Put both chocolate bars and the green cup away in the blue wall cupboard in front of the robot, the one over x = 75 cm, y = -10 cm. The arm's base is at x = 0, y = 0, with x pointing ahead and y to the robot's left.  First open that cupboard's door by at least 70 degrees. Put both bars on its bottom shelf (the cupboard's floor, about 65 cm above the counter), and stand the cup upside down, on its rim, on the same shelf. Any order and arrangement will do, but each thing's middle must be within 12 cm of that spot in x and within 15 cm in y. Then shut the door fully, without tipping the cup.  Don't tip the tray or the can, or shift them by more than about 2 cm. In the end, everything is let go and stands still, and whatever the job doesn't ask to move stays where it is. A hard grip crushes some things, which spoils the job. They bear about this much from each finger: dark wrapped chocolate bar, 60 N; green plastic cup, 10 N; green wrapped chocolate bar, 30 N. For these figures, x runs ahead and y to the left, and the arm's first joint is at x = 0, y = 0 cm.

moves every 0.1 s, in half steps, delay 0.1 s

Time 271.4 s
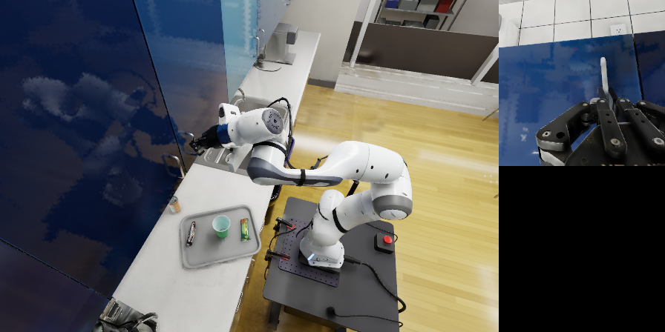C550 R450652404426557534458500409008e608656365

R505506497500500500492
R503506497500500500492
R503506497
R500506498
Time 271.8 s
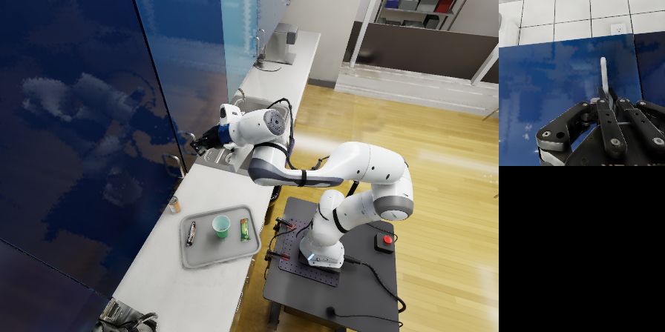C550 R450652404425557535458500409008e609656365

R499506498
R499506498
R499506498
R499506498
R499506498
R499506498
R498506500
R499506498
R499506498
R499506498
R499506498
R499506498
R499506498
R499506498
R499506498
R512506495499498498492
R524506494499496498492
R548506489499492498492
R569506486499488498492
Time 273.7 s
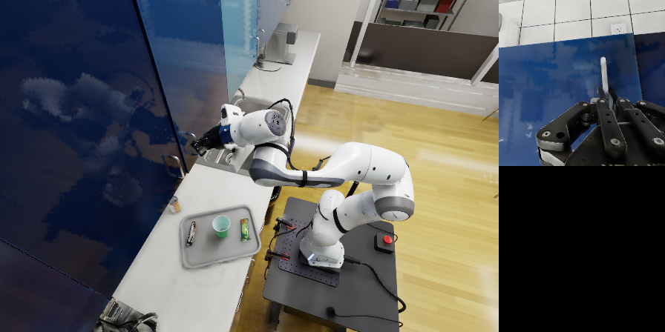C550 R451652404425556535458500409008e611657364

R601506483499482498492
R628506482499478498492
R651506488499476496492
R666506493499474496492
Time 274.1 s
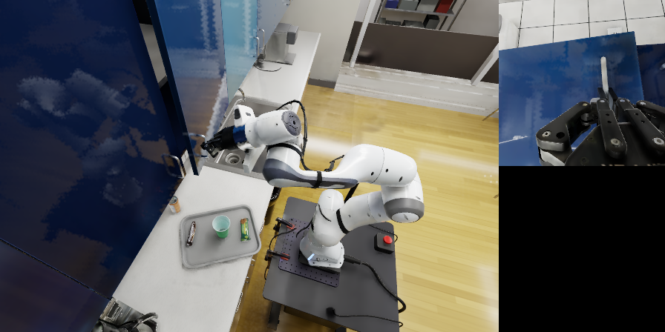C550 R462652402423556531463500407008e621662365

R672504503499472496492
R674504512499472498492
R669504523499470498492
R666504530499470498492
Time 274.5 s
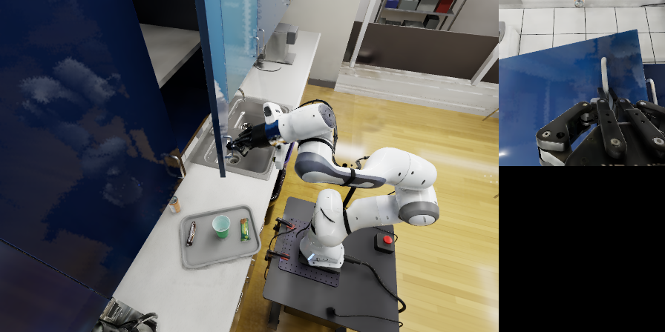C550 R484652402421557523472500404008e638674369

R661504541499470498492
R655502548500470500492
R651502557500470500492
R647502565500468500492
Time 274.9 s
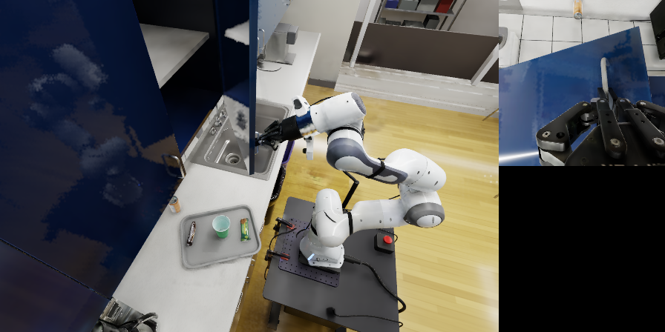C550 R506652408419557514483499402008e651688374

R641502574500468500492
R637502581500468498492
R632502590503470497492
R629502597503470497492
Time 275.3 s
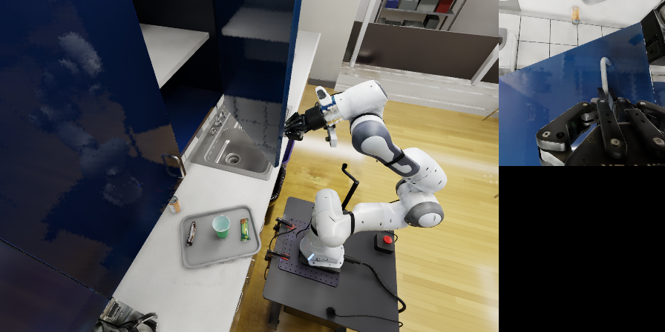C550 R525652418417556504495498400008e657699379

R622502606503470497492
R618502613503470497492e499506555
R612502622503470495492e492492560
R606502629505472495492
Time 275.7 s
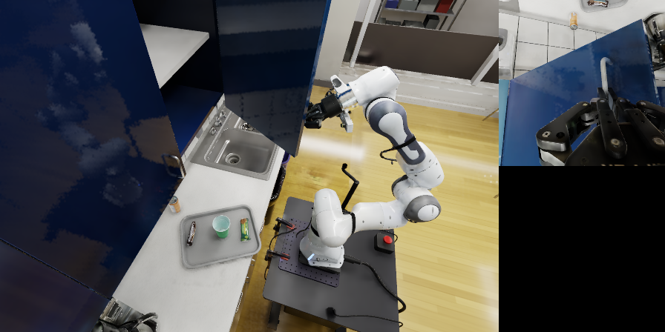C550 R541652431417555493506498400008e659704386

R594502628505474495492
R583502623504474493492
R565502604504478493492
R554502589504482493492
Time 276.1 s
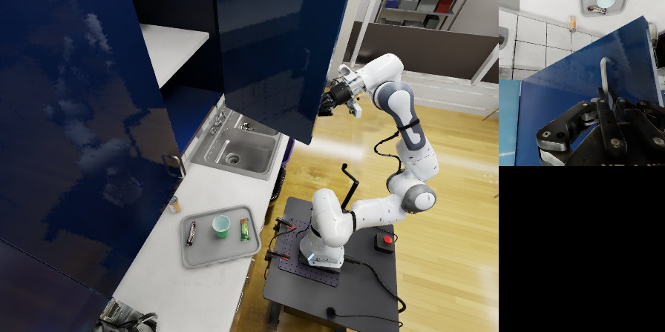C550 R553652447418554484517498402008e658704395

R538502565506488493492
R527502548506494493492
R522502536506496493492
R519502531505498495492
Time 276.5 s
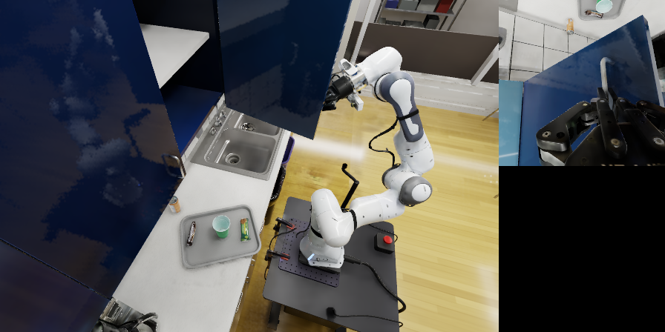C550 R556652453419555480523498403008e656703401

R520502529505498495492
R518502529505498495492
R518500527505498497492
R515500522
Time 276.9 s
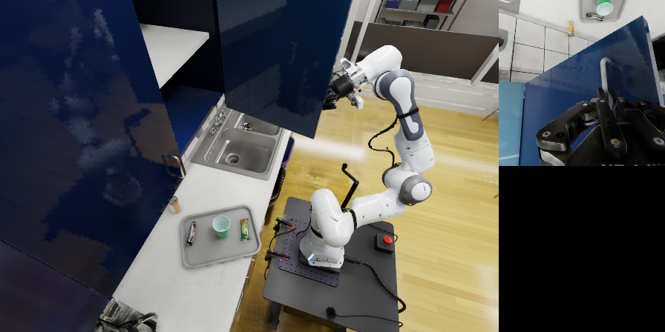C550 R557652454420557480523498403008e655702401

R511500513
R507500506
hold
R501500494
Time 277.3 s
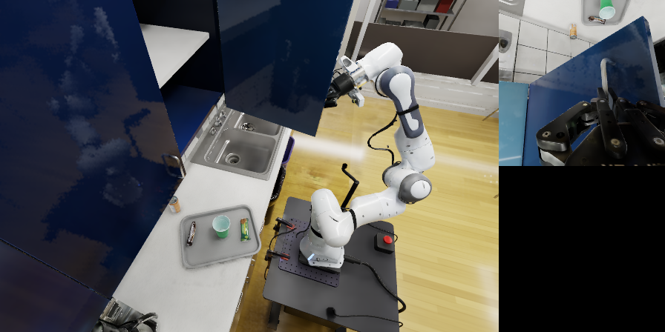C550 R558652457421558481523499403008e654700401

R501500494
R501500494
R501500494
R501500494
R501500494
R501500494
R501500494
R501500494
R501500494500500500520
R501500494500500500520
R501500494500500502520
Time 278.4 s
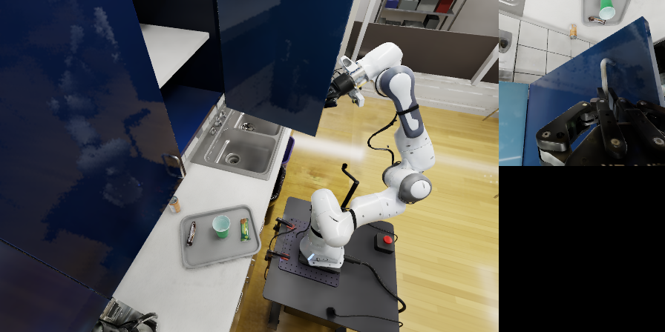C550 R559653457421558481523499403014e654700401

R497494497501500504510
R493492496
R491492496
R491492496
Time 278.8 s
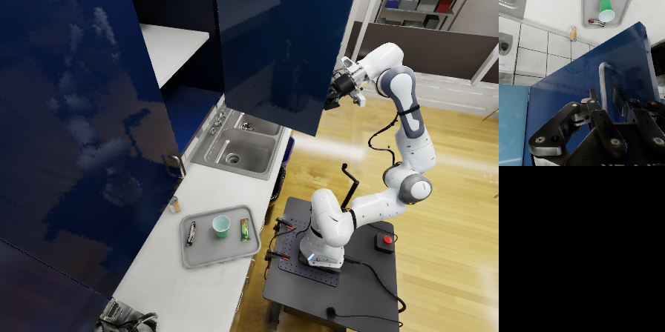C550 R560653457421559481523499403029e655700400

R491494496
R492494498
R492496498
R492496498
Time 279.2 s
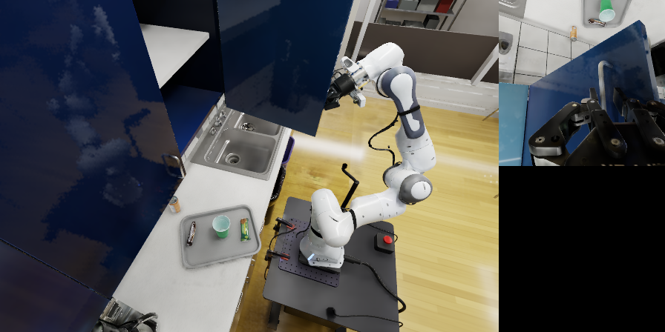C550 R559653456421558481523500403029e655700400

R512492503
R531486508
R569478503498504500500
R604472497499506496500
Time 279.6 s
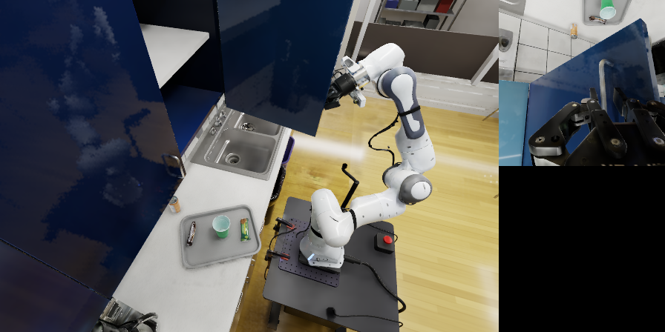C550 R560652457420557481523500403029e655701400

R599490448498518489500
R583508403498530483500
R559528366497540479500
R542542344498544475500
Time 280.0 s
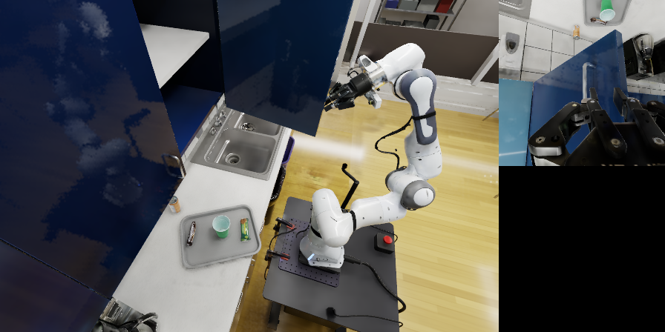C550 R572649451419557488516501401029e657703393

R506556343496544474526e507524310
R477566348494540476526e493522319
R423568386493528480522
R377562423492518484513
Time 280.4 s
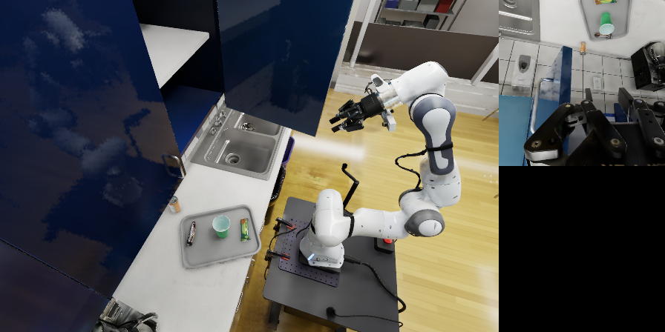C550 R574654426425566504497503400046e659706370

R346562454490508483500
R332564469488502483500
R339580477486500474500e467426498
R345592477486502466500e459408500
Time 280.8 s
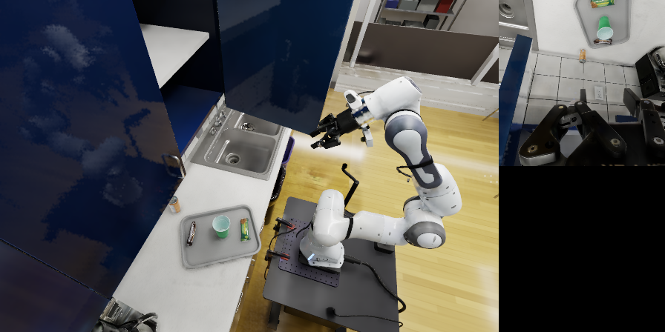C550 R553663417431573507494503400055e657703361

R366612477487506453500
R382626477487510445500
R398638479487514437500
R406644479487516435500
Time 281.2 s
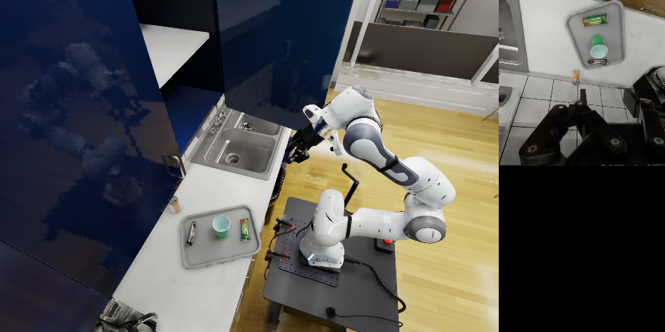C550 R533680412449586503495501400055e651691361

R412648482488516433500
R416650483488516431500
R413648485489520434500
R409648484489522434500
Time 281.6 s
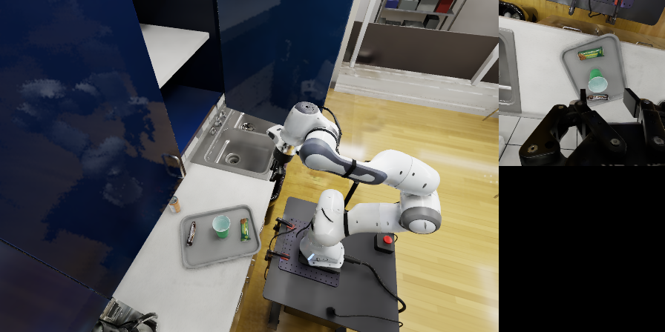C550 R521703407480598501491499400055e638675363

R401644484493528443500
R395640483496532450500
R385632482501540461500
R379624481505546470500
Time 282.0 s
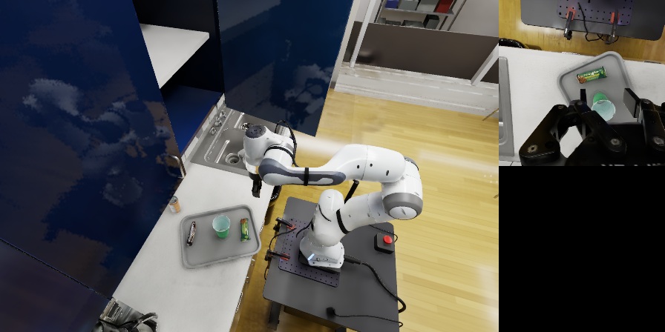C550 R507727403507600501481503402055e617659368

R368614482512554484500
R362608483516560494500
R359598486523564506500
R360590491528566513500
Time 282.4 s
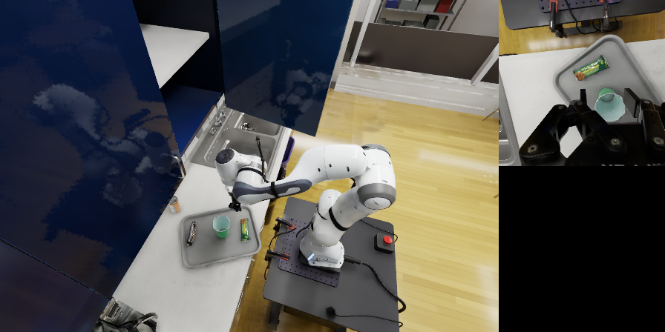C550 R488745398513599506460511409055e594652372

R365582498533566518500
R370576501534566521500
R372574502536566523500
R370576501535566525500
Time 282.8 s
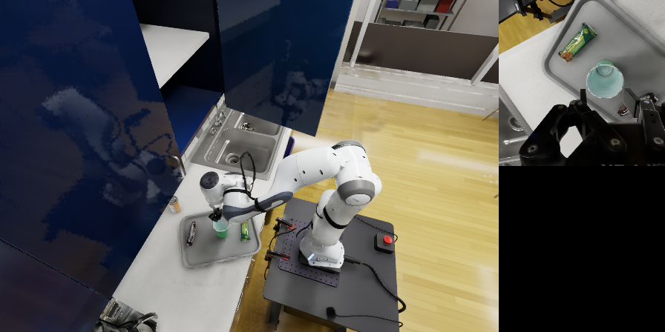C550 R469758394505598520434518427055e577651375

R368578501535568527500
R364582502533568527500
R362584501533568527500
R358588500533568527500
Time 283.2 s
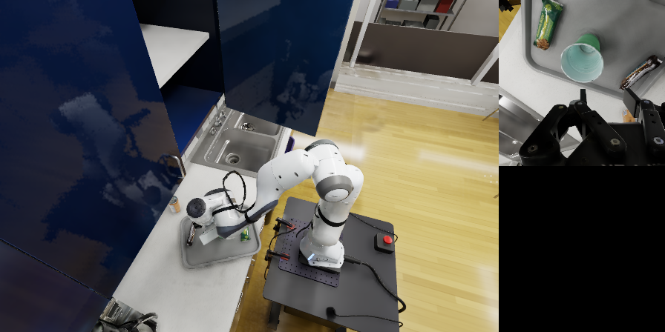C550 R451767391498593538413517454055e559654379

R361588503535568525500
R365588506537570526500
R373596516537566524500
R381604524536562521500
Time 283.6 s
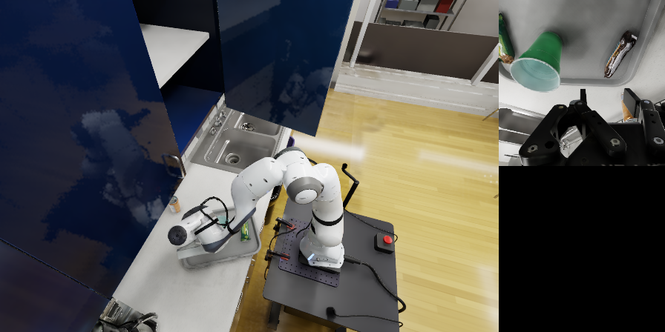C550 R433779386497585552402508482055e537665381

R412616540530548513500
R441622556521536507500
R466606562516526504500
R482584564512518501500
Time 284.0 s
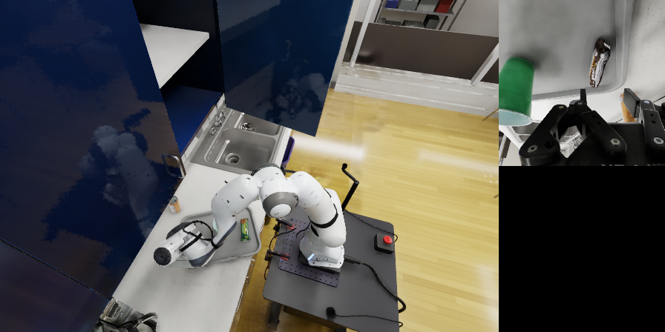C550 R421796386501579561400501501055e520680377

R489548553510514502500
R490522541508510502500
R490508533506510501500
R493504529506508501500
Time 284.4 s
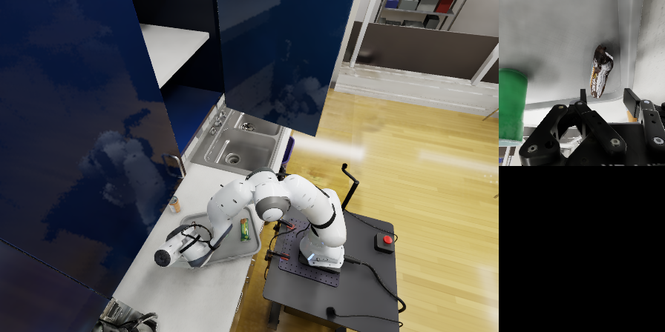C550 R420803390503578563400501504055e515686377

R495506530506508501500
R499508531506508501500
R499508529504508501500
R499506520504506499500
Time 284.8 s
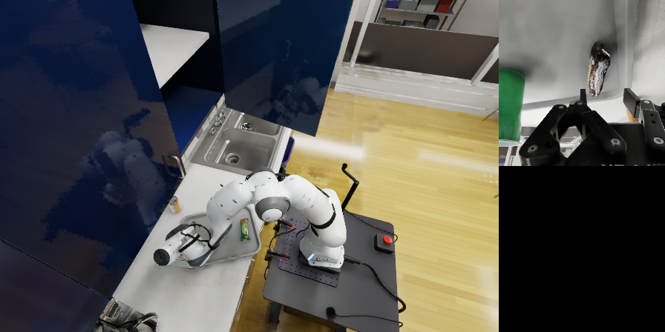C550 R420803392504578563400500506055e515687377

R500502510
hold
R502496499
R502496499
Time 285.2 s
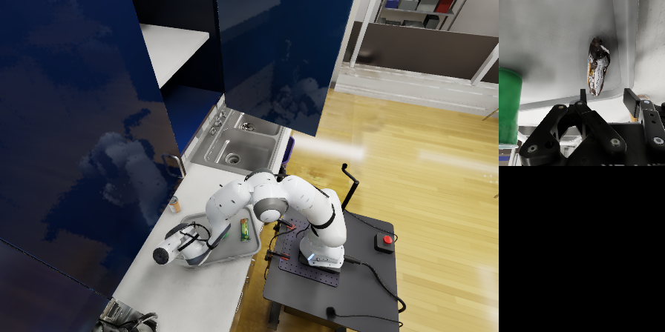C550 R419804394505577564400500508055e514688378

R503496497
R502498499
hold
hold
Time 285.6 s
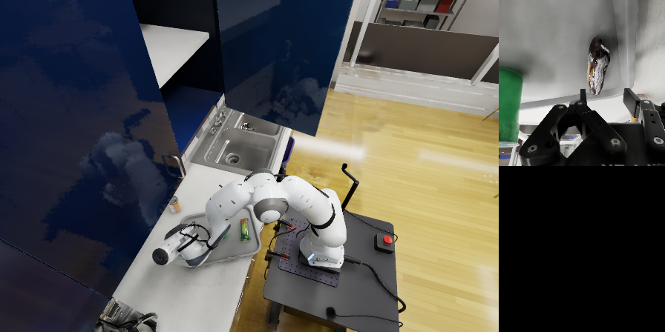C550 R419804394505576565400500508055e514689378

hold
R504510507500498500500
R508520518500494500500
R510536525498492500500
R511548530498492501500
R508558525495494503500
R506562518495494503500
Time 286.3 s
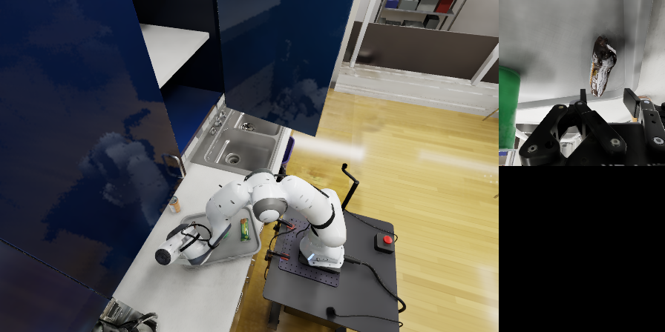C550 R420806396505575566400501506055e513689378

R502558509495496503500
R499552504495496503500
R498536501495498503500
R494522501495498503500
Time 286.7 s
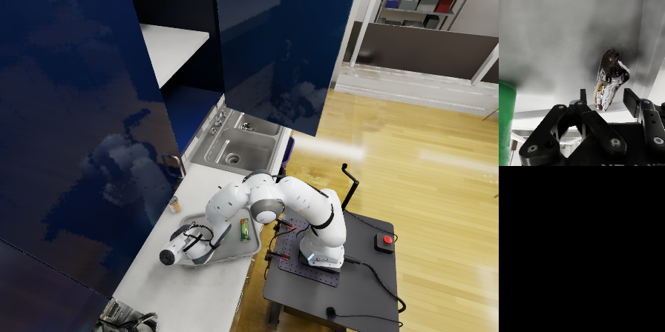C550 R422815398505575566400502505055e511692379

R491512502495498505460
R489508502495496505460
R489508502495496505460
R491508502497496505460
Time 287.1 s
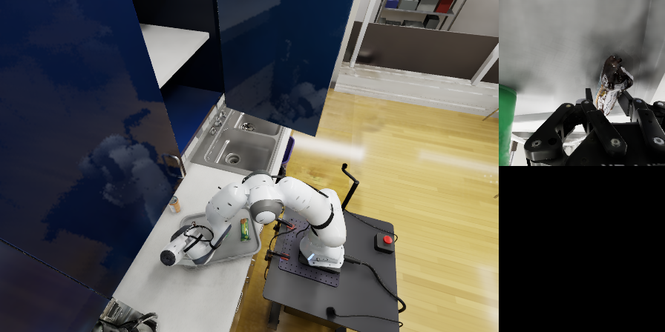C550 R422816398504575565400502505036e511693379

R495506503497498503469
R500506500498498501479
R502504499498498500484
R502504499498498500484
